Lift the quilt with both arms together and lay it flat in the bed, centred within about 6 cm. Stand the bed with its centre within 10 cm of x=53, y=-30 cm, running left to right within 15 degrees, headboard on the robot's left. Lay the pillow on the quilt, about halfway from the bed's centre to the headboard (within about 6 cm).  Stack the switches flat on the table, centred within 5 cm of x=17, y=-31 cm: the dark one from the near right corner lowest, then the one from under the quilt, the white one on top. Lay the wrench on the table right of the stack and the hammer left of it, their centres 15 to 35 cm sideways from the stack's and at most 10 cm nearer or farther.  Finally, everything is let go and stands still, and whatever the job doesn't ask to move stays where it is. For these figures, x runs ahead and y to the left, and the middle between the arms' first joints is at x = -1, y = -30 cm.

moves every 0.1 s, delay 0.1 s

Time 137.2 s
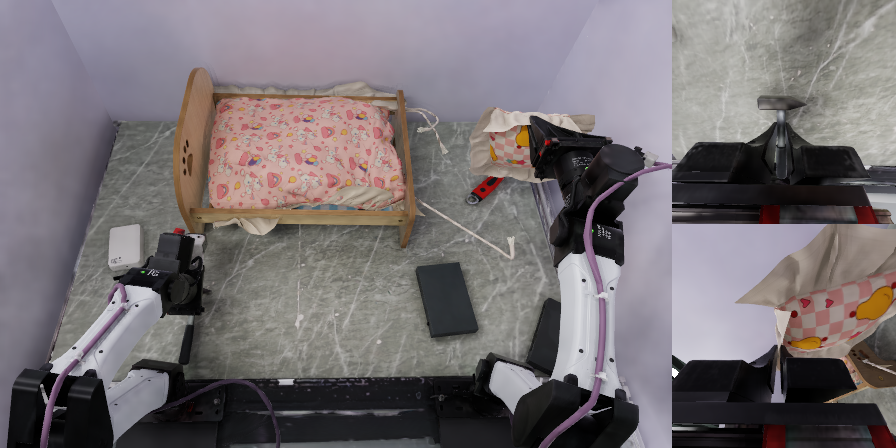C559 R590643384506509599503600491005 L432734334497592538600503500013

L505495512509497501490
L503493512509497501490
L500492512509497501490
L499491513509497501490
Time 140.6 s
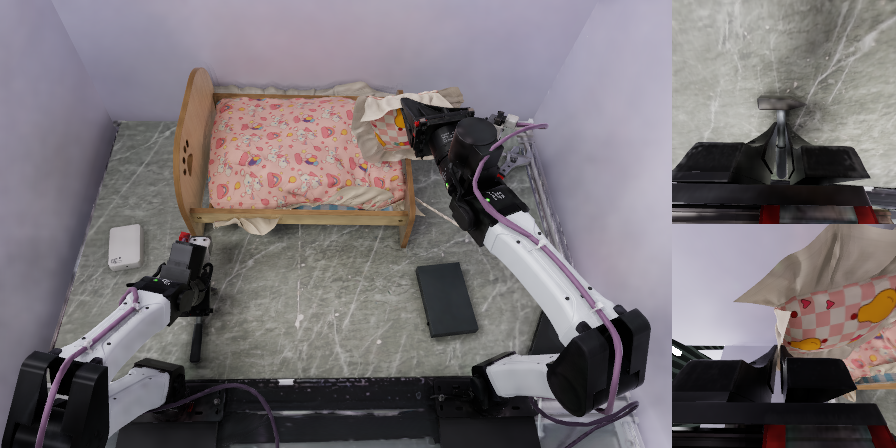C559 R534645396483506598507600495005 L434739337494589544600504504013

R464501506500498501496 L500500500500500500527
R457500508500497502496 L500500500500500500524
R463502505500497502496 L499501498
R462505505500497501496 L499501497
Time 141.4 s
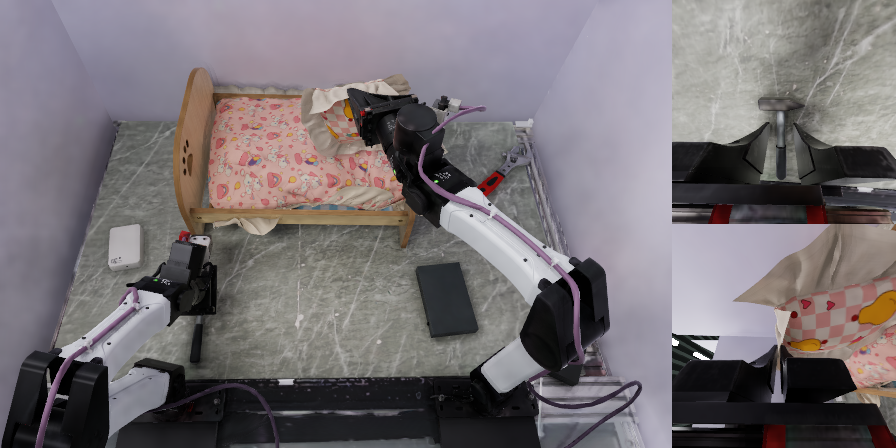C559 R511645401475504597507600497005 L434739338495589546600504504038

R461507503 L499501497
R453508505498497500496 L499501497
R459512502497497500496 L500501498
R460514502497497500496 L500491498
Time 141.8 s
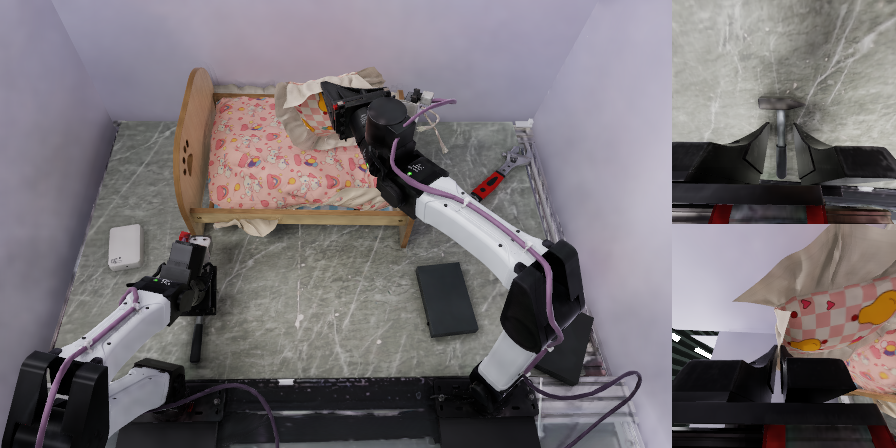C559 R499644404472502596506600499005 L434739338494589545600504504038

R461513503497498500496 L500482497
R454510504498498500496 L500472498
R460511501497498499496 L502471503
R459515500496498499496 L502469503
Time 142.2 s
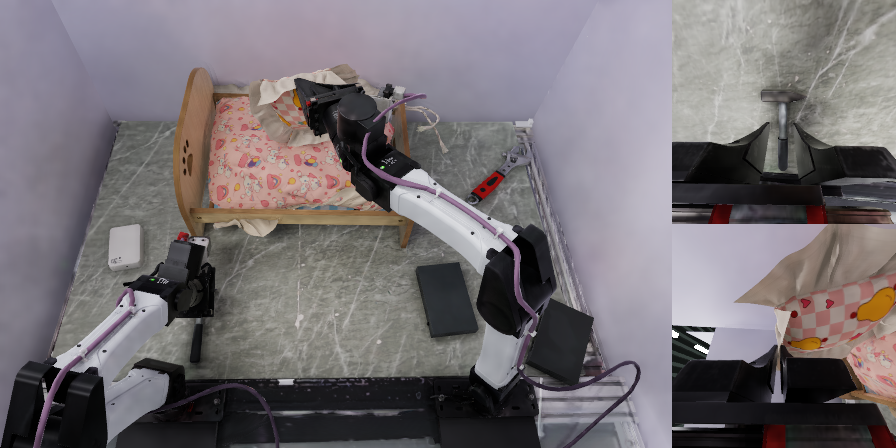C559 R488645406469501595505600500005 L434736336494590543600505504038

R460516502496498498496 L501472498
R455516504496498498496 L501468497
R461520501495498497496 L501472499
R460526501494497496496 L502469498
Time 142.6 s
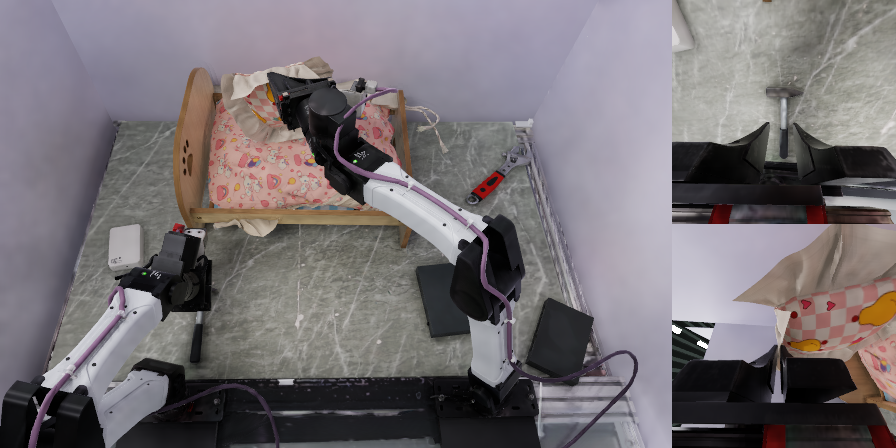C559 R476644409467499594503600502005 L434728336494590544600505504038

R460528502494498496496 L502468496
R459525504495498497496 L502466497
R466538505495498496496 L502473499
R474552506494499496496 L501484499
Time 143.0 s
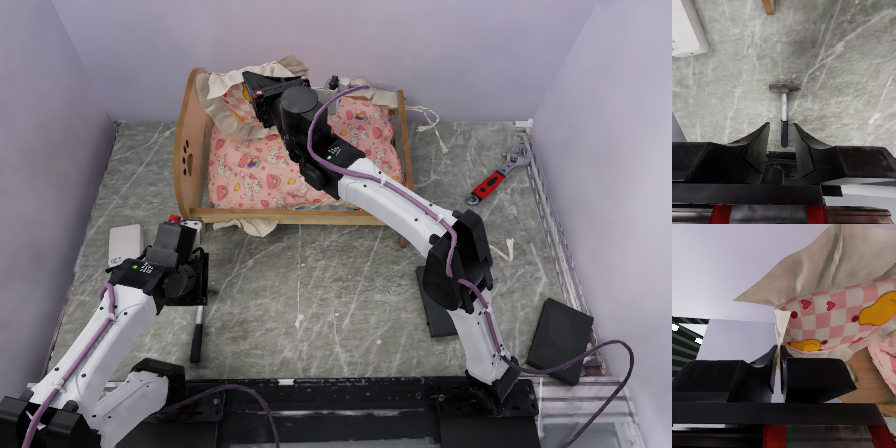C559 R464646411465499594503600502005 L434720336494590544600505503038

R485547505494500496496 L501493498
R489548502495500497496 L501494500
R493551500496500498496 L502493503
R496556493497500498496 L502493504503499499500
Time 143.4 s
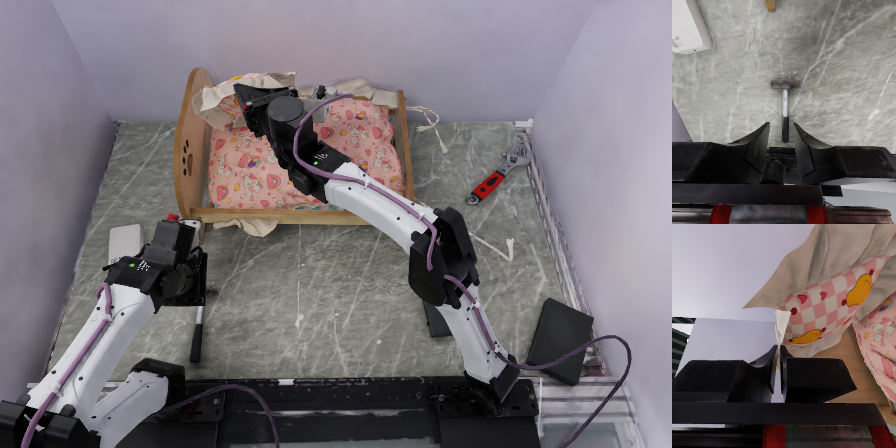C559 R460656413464502593505600500005 L434719334494590542600505503038

R497559487496499498496 L502493504503499499500
R498555481497499499496 L502494504
R501543478 L501496503
R501534474499500501496 L501498501
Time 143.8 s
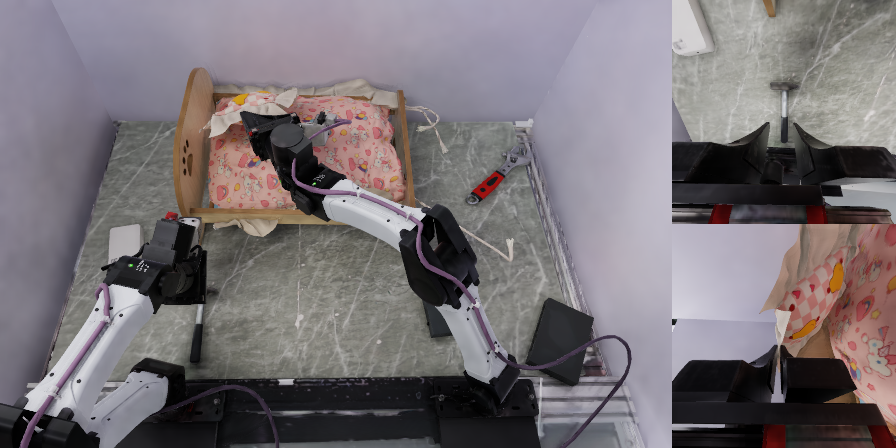C559 R461675413464506593509600497005 L434717335494590544600504504038

R501527472499500502496 L500500501
R502520472498500502496
R503514475498500502496
R504508478498500502496
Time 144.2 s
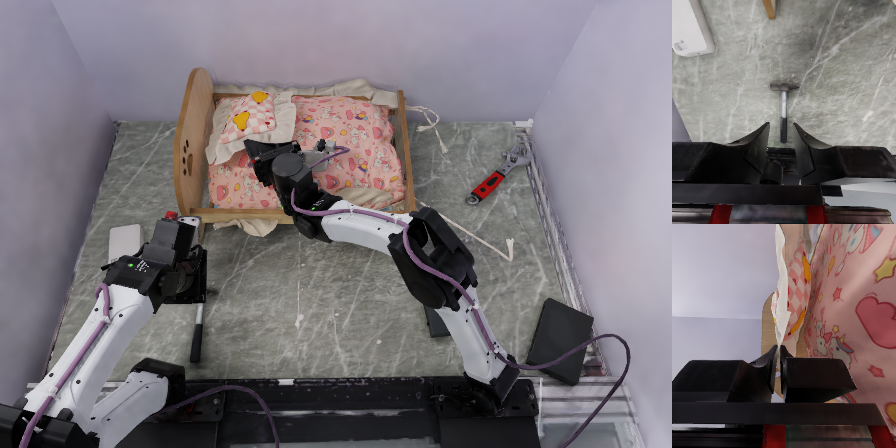C559 R461689407464509593511599494005 L434717335494589545600504504038

R504499482
R503499483
R503499483
R503502482498500501496
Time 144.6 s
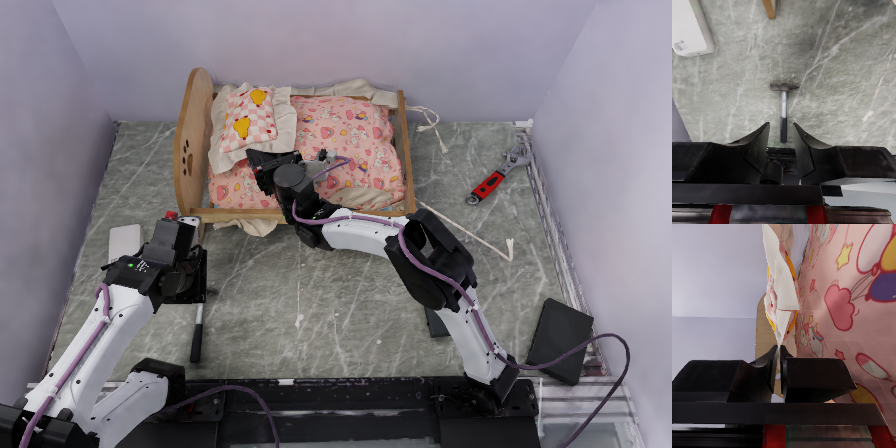C559 R462692405464509593510599494005 L434717335494589545600504504038

R502503482
R502503483497500500496
R502504483497500499496
R502505482496500499496
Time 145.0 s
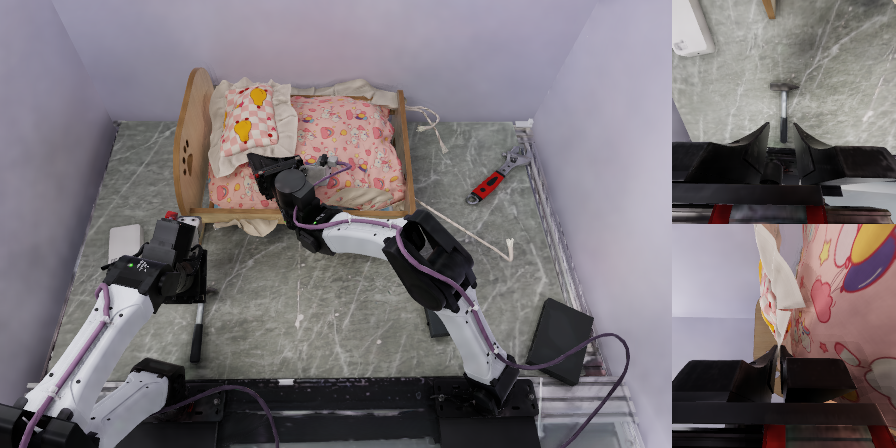C559 R462694404465509593508599494005 L434717335494589545600504504038

R502505483497500499496
R501504484497499498496
R501503485497499498496
R501503485497499498496
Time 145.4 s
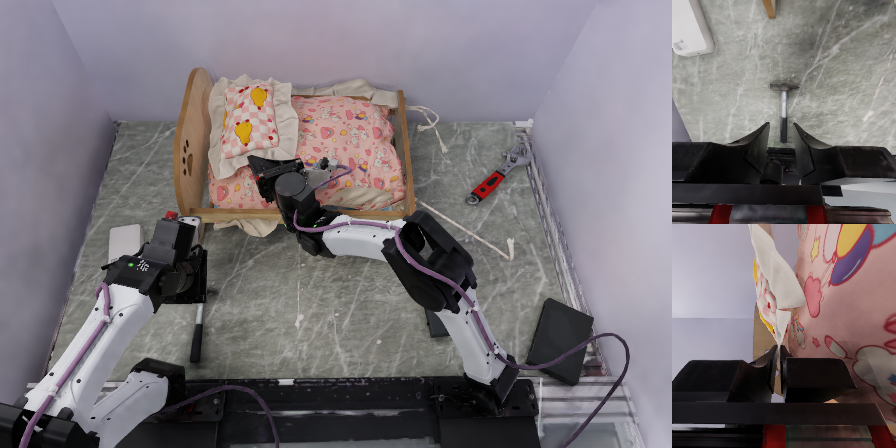C559 R462695403465509593508599493005 L434717335494589544600504504038

R501503485497499498496
R501503485497499498496
R501502486497499498496
R500502488497499498496
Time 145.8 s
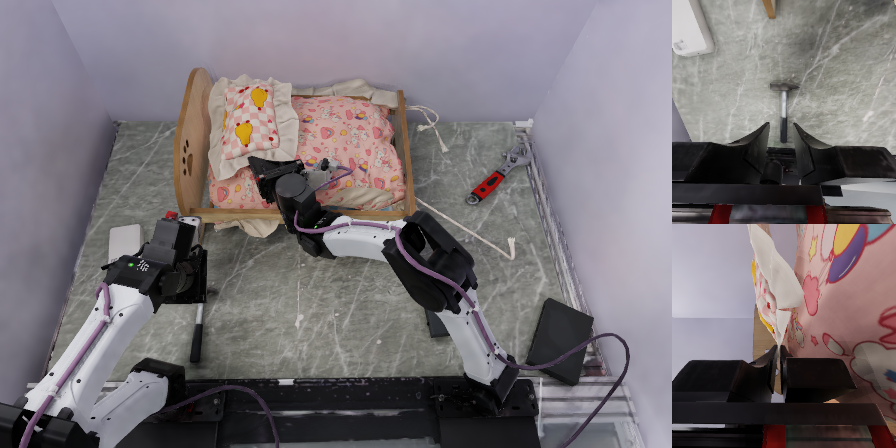C559 R463695402465509593507599493005 L434717335494589544600504504038

R499503492497500498496
R500505497498500498496
R501506500
R501506501
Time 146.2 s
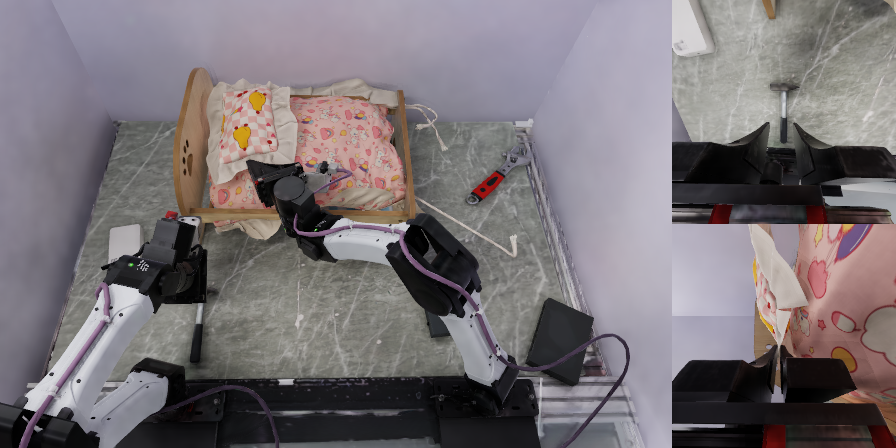C559 R462694399464510593508599492005 L434717335494589545600504504038

R501505501
R501504501
R501504501
R501503501
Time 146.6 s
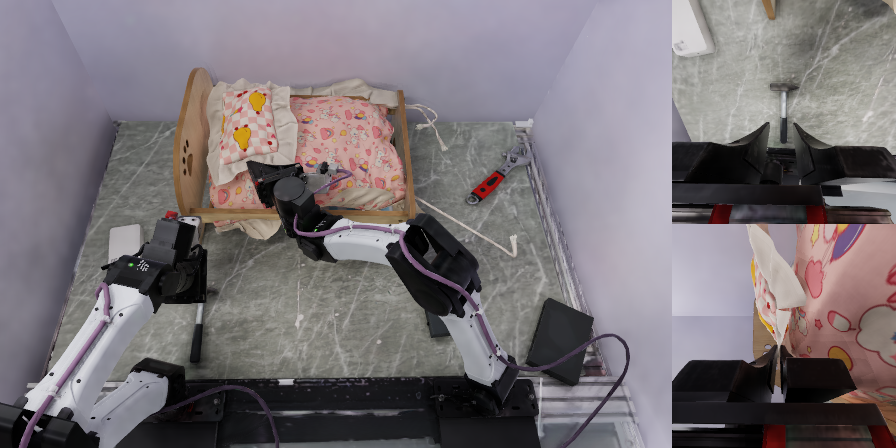C559 R462695399464511593508599491005 L434717335494589545600504504038

R501503501
R501502501
R501502501
hold
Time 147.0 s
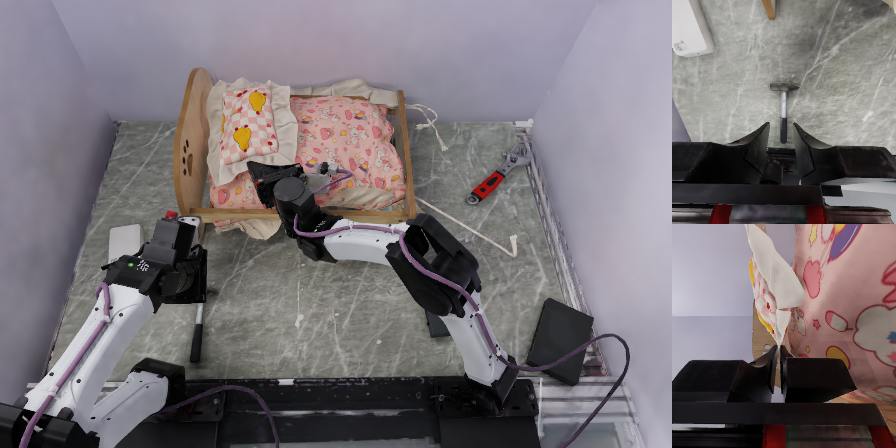C559 R462695399464511593509599491005 L434717335494589545600504504038

hold
hold
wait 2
R499497500500500499515
R499493500500500499515
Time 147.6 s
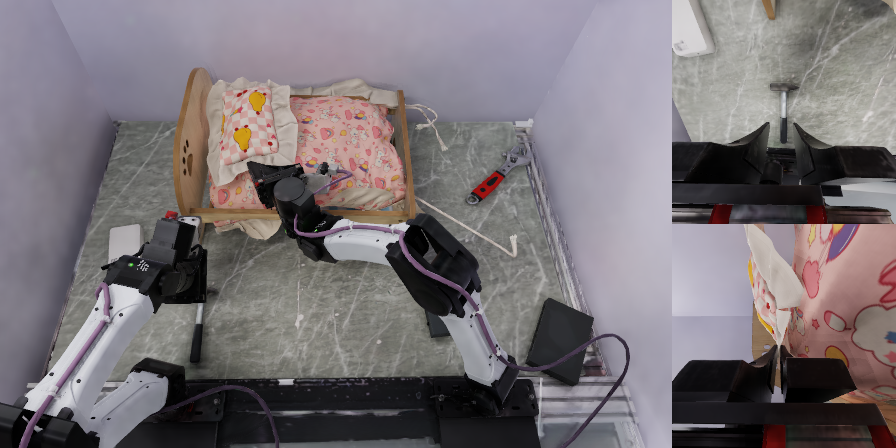C559 R462695399464511593509599491006 L434717335494589545600504504038

R499489501500500499528
R499486502500500500517
R503486492496500498511
R506489481492500496500
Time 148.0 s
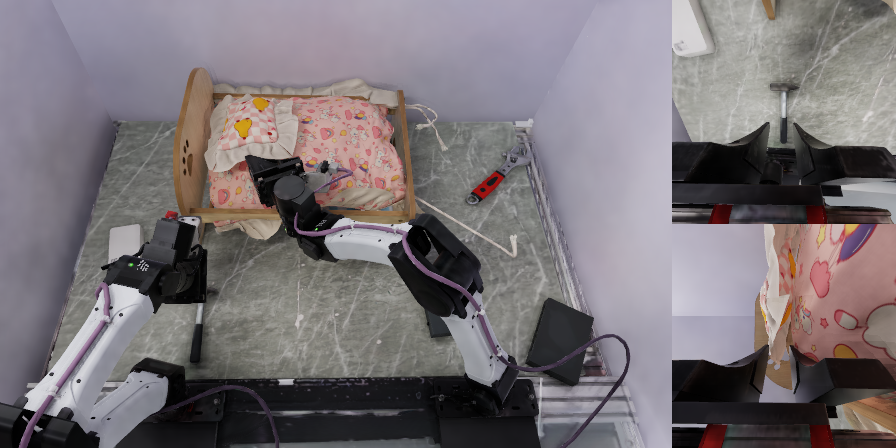C559 R463693399464512593509599491033 L434717335494589545600504504038

R510486472489500495500
R514483466488500496500
R515471466485501496500
R517464468482502495500
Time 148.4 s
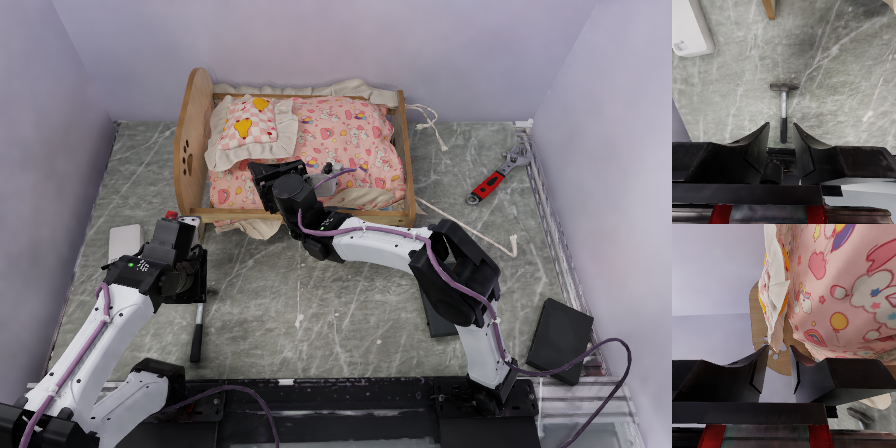C559 R465691391464524590516597481034 L434717335494589545600504504038

R527464472484500492500
R535462475488497491500
R551474475495490489500
R559483476499484488500
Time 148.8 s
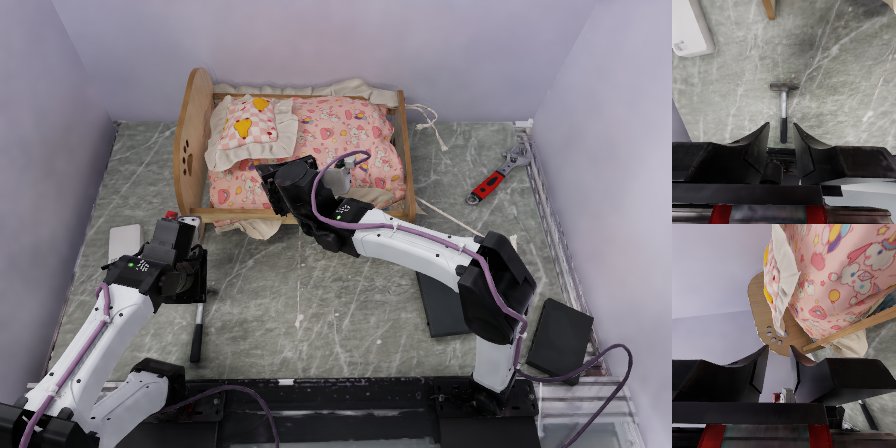C559 R473680381464538585523592469034 L434717335494589545600504504038

R569495480503481486500
R569497483505479486500
R563495481507476487500 L516498500502508499505
R559494478507473487500 L531495501503516497505
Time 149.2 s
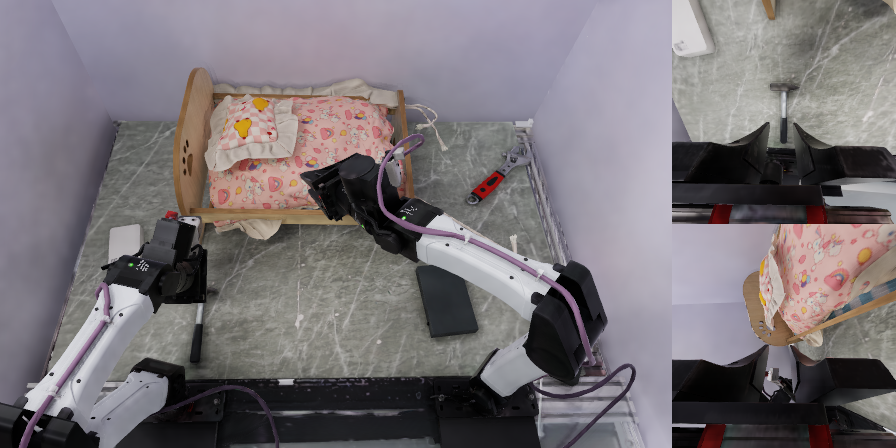C559 R496677375458543580538588473034 L434717335494589545600504504039

R557495477508472487500 L545493502505522495509
R557498476508471486500 L549491504506523494506
R556505475506470483500 L551489505507524493509
R556509474503469480500 L552487506507524493506
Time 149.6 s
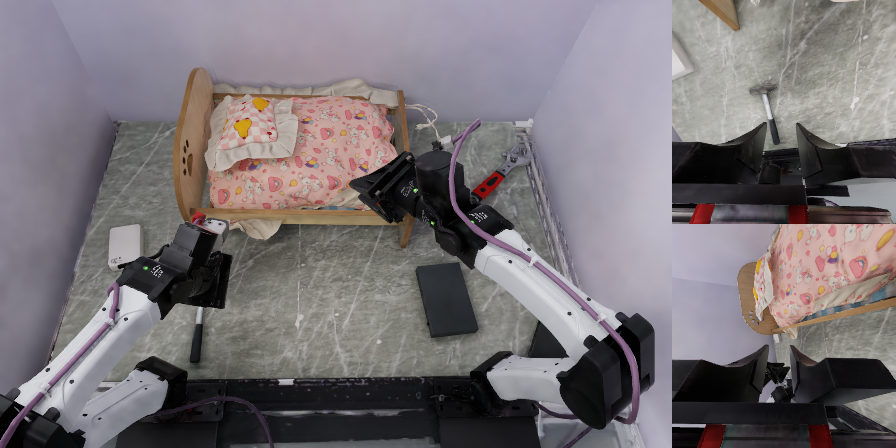C559 R519674370448544574553584487034 L446716335507588547598502483048

R555513473500467476500 L554486507507525492509
R555514472498466473500 L555486507507525492505
R556509472499465472500 L555486507507525492508
R557513474498464471500 L556486506508526491506
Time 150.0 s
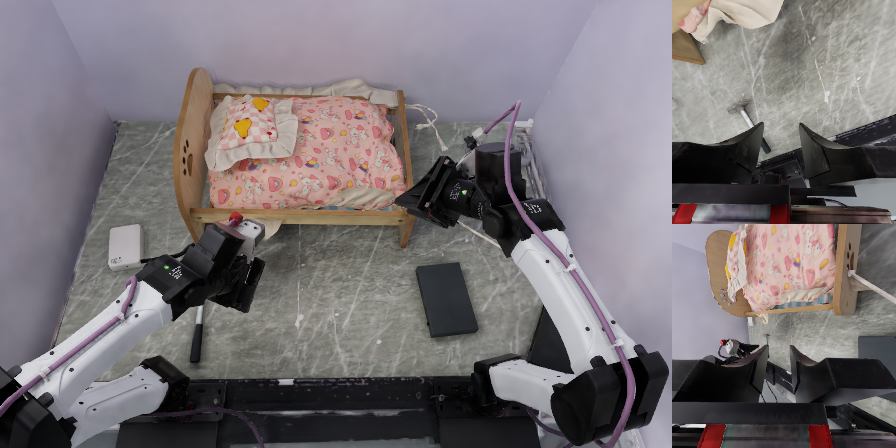C559 R540677364445557561572569500034 L461714336523585547591498459058

R559521473496464470500 L557485506508526491509
R561524472494465469500 L558484506508527490506
R563522472495465470500 L561485506508527490509
R564520473495466470500 L564485506508527490506
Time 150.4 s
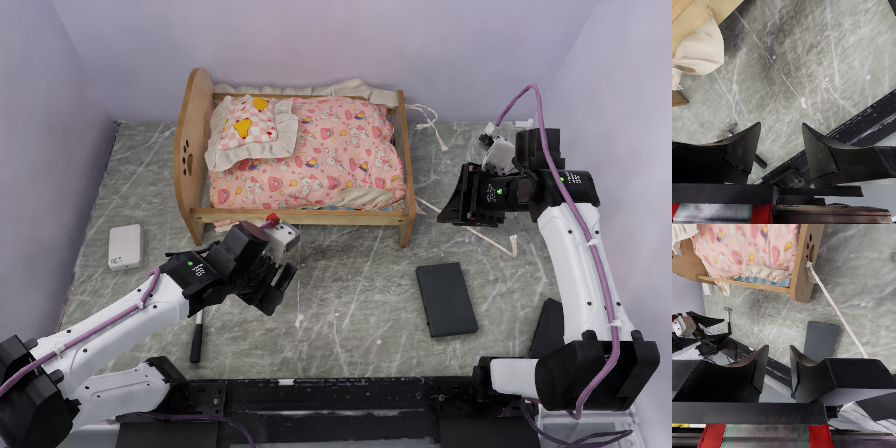C559 R559682358451575544587545519034 L475713336539581543578496437067

R568519476496467469500 L568488505507525491505
R570520478496468468500 L571489505507523491500
R571520477496469468500 L575491506506520491500
R572521476496469468500 L577493506506517491500
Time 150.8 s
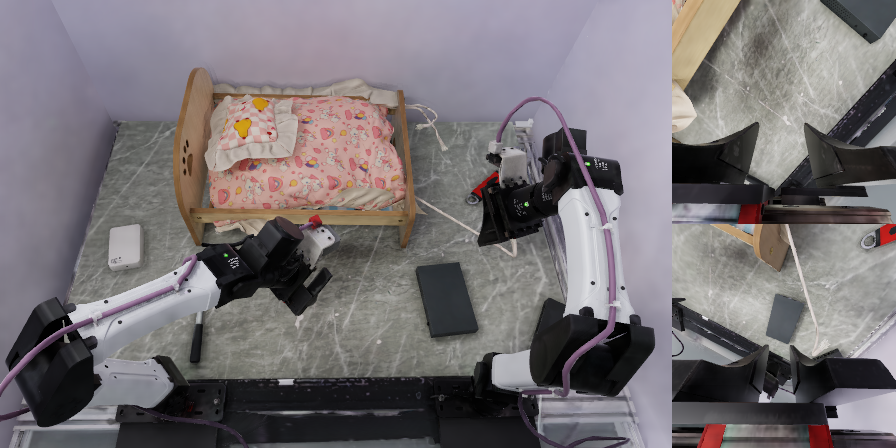C559 R578688350465589529588521543034 L493713338552578535561495421073

R570522473495473473500 L580494507506515491500
R568526468492478478500 L581495506505515491500
R565526462492482483508 L581496506505514491500
R562525460493483486508 L581496505505514491500
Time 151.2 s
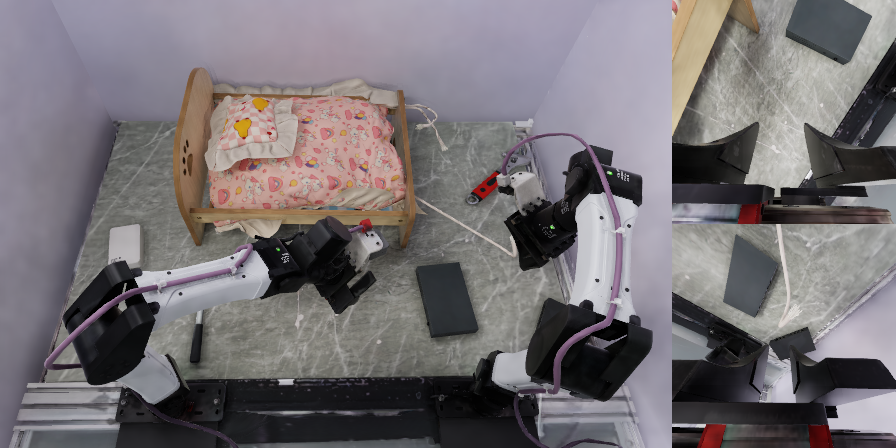C559 R598695342482597518580503560035 L515715339559575529548496412073

R558526458493484488509 L581497504505515492500
R557526459494484488500 L581497502504515492500
R557527461494483488507 L580497502504515493500
R559527462494483488505 L579498501503515493500
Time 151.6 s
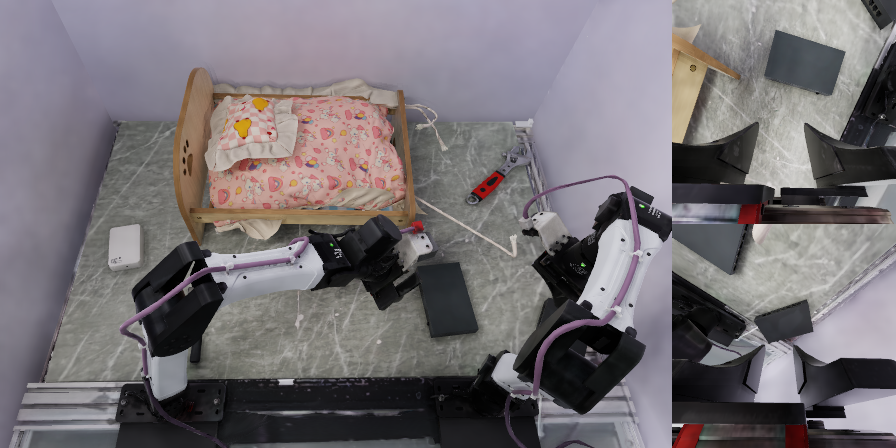C559 R615703327491599509574500567045 L539717342566571524536498407073

R557530465494484489506 L577499499503516494500
R555533467494484489500 L575502497502516495500
R546545477496487492500 L572505495502516496500
R538556486497489494500 L570508493501516498500
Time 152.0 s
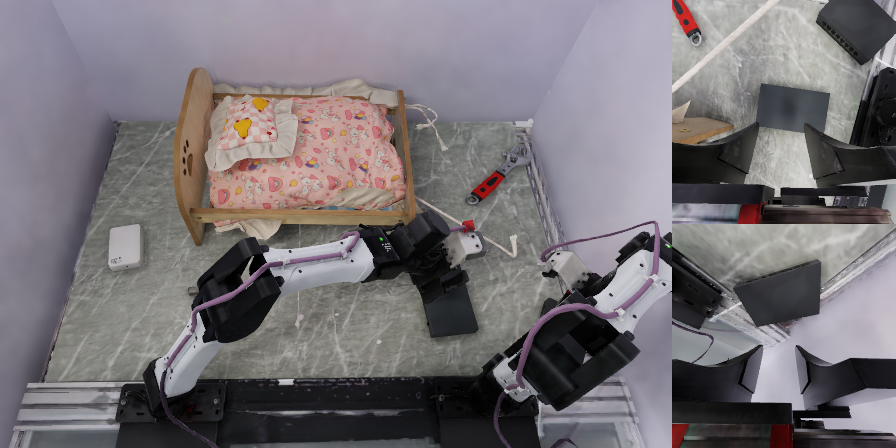C559 R629713314499600503567498574051 L564718346573566518524500403073

R527544496498492497500 L546507490500512500500
R520526502500495497500 L521505488499509501500
R516507505501497496500 L500504486497506503500
R511502503 L497498489498504502500
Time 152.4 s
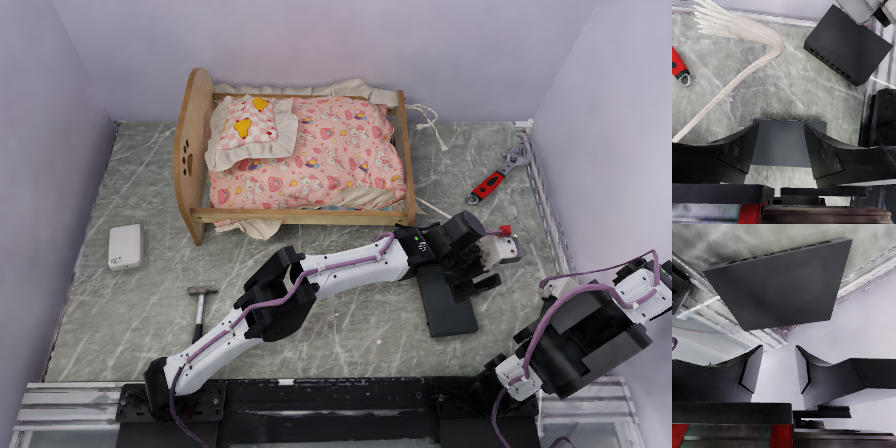C559 R635725311502600502561497579051 L579721346576564513515502401073

R505503500 L499496491498503500500
R503503498 L500495492499503500500
R502503498 L501494493
R501503498 L501494494
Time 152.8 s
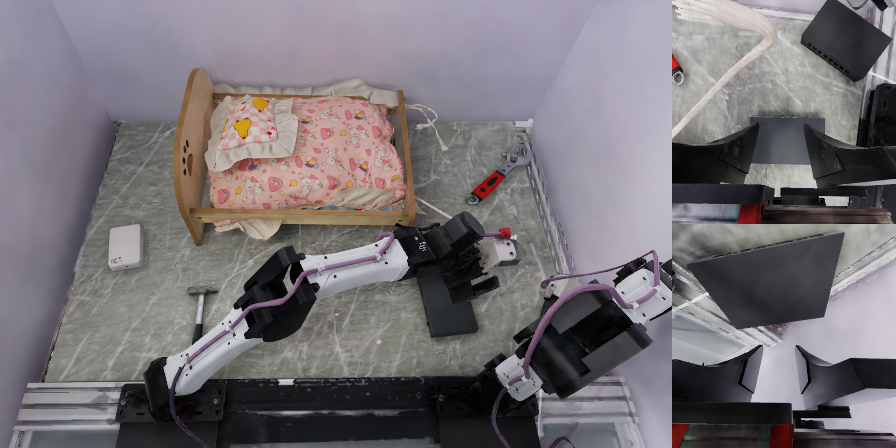C559 R637725312504600503560495580051 L578722345575565510513501401073

R501502499 L502493495
L502493497
L502492498
L502492501
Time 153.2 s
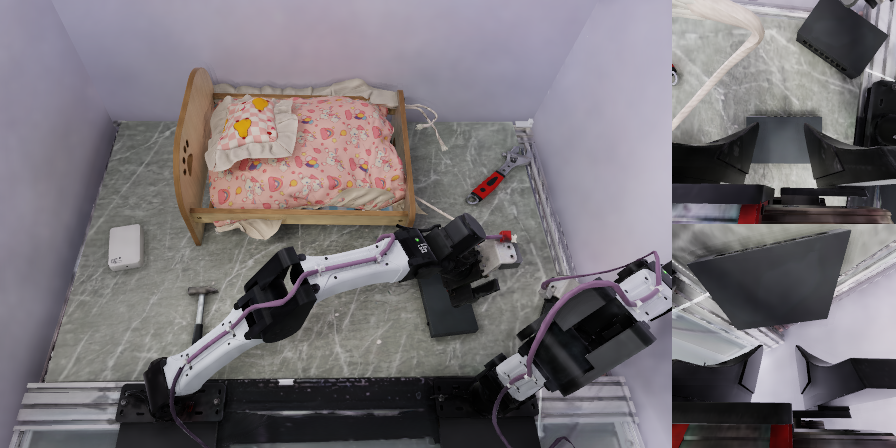C559 R637726311503600501560497580051 L578722343575566509512500401073

L501493502
L501493502
L501494502
L501494502
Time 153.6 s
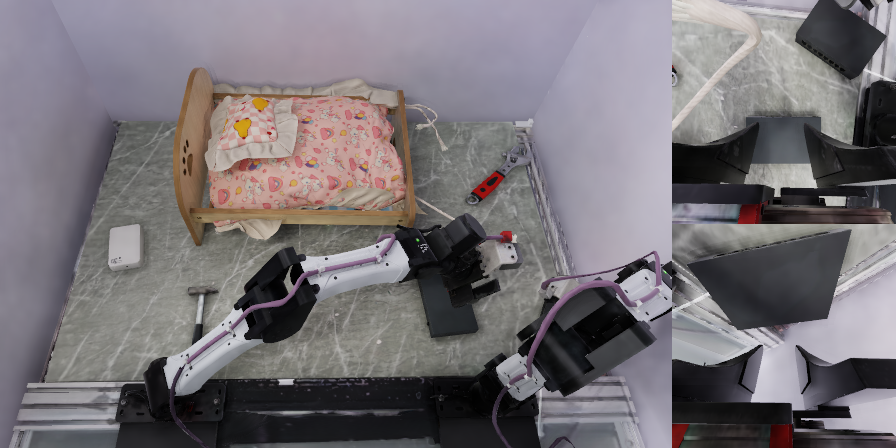C559 R637726311503600501560497580051 L579722343575566508511500401073

L501494502
L501495502
L500496501
L500497501
L500497501
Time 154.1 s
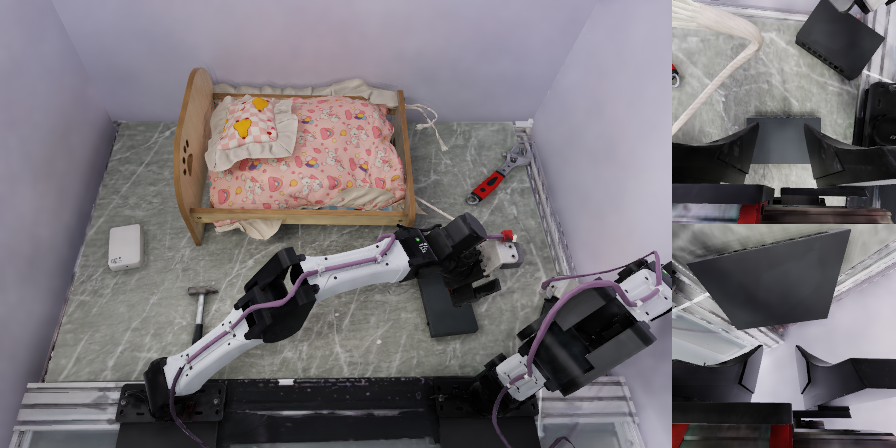C559 R637726311503600501560497580051 L579721343575566509511500401073

L500497501
L500497501
L500498501
hold
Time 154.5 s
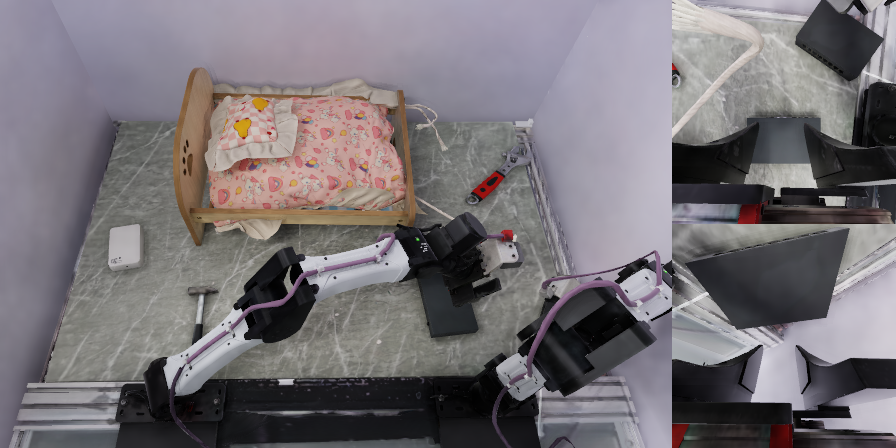C559 R637726311503600502560497580051 L579721343575565509511500401073

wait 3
R501503499 L511510501500499498500
R502506498 L523520502500499496500
R503509497500501500500 L534529502500499494500
R501509498 L530539500499499496500
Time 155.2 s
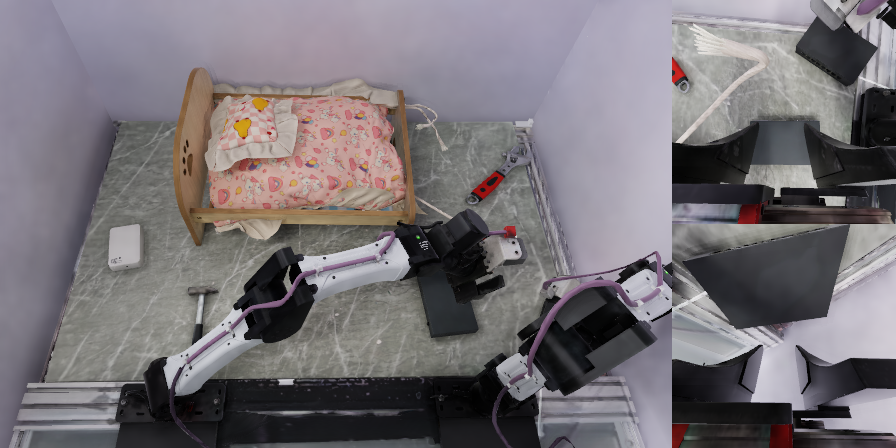C559 R638726311503600502561496579051 L582716344579561510511502401073

R501512497499500500500 L521564496497499503500
R500516495 L512576495496499509500
R500520492498500500500 L507574498496499510500
R499523491 L500572498496498512500
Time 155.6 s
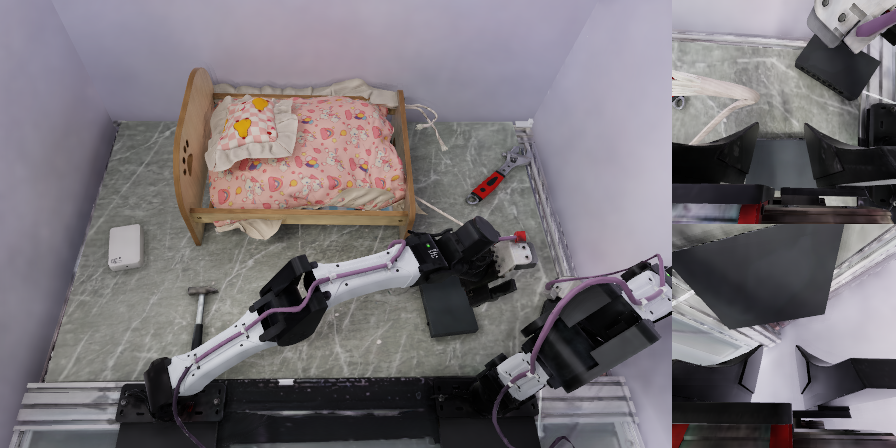C559 R640728311505600503562495579051 L590723344581557510511503401073

R498523493 L487568495495498514500
R498522496 L481563494496499515500
R497522497 L476552493496499516500
R496522496 L470546492496500518500
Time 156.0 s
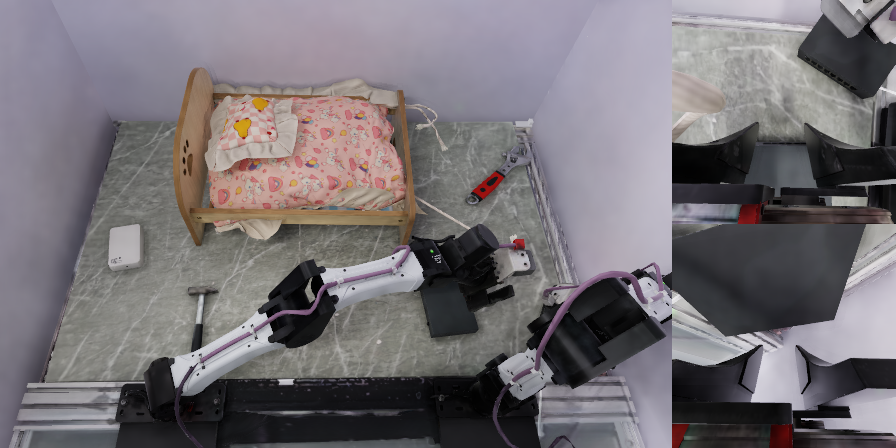C559 R641733310505600501562496578051 L589731344578562510511502401073

R496522496 L466537492496500519500
R495522496 L463528492496500520500
R490517502498498502500 L460519493497500520500
R485512507498497502500 L454516493497500522500
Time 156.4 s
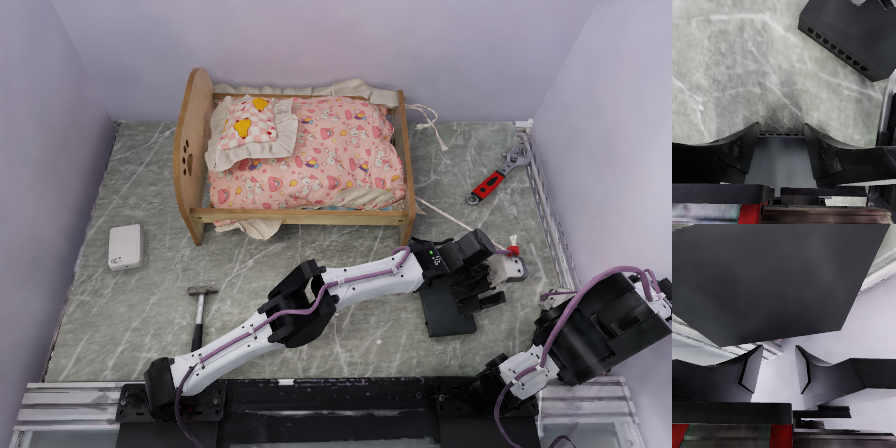C559 R641738309505600501562496578051 L584736343571570508511501401073

R480508513498495503505 L448515493497500524500
R476507517498493505505 L443516493496500525500
R471507519498493507509 L437520492496501526500
R468507521498493508506 L432524491496501526500
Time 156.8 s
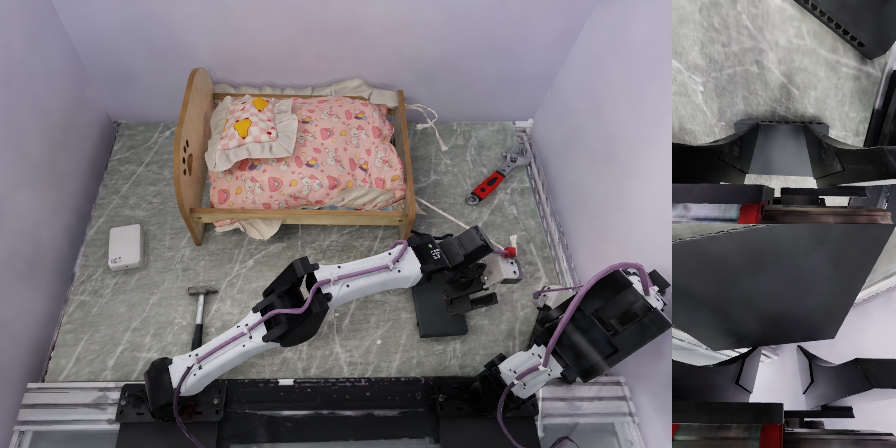C559 R640738314506600500557496582057 L575733341561579507509501400073

R470508515498495508500 L446523494497500520500
R468507516499494509508 L446521497497500518500
R467506518500493509508 L445521499497500517500
R468505518500493509505 L447521499497500515500
